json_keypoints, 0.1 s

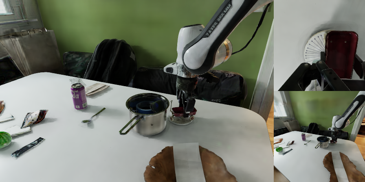R 607 13 41, 0 0 -100, -85 53 0, 50. Camera 228 560 458, 71 -56 -44, -63 -77 -4
{"arm": {"points": [606.9, 13.3, 160.9, 636.7, -5.3, 41.0, 577.3, 31.8, 40.9]}}

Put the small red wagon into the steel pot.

{"arm": {"points": [606.9, 13.3, 160.9, 619.9, 5.2, 41.0, 594.2, 21.3, 40.9]}}
